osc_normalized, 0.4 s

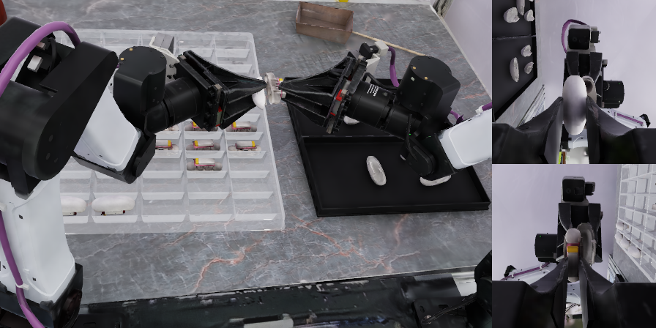R 292 -23 188, 51 86 -2, -2 -1 -100, 13. L 298 26 176, 55 -84 -4, 5 -2 100, 22. Camera -266 190 713, 61 -20 -77, -12 -98 16

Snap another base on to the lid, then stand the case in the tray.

[-0.002, 0.000, -0.002, 0.000, 0.000, 0.007, 1.00, 0.003, 0.001, -0.001, -0.005, 0.006, -0.002, 1.00]
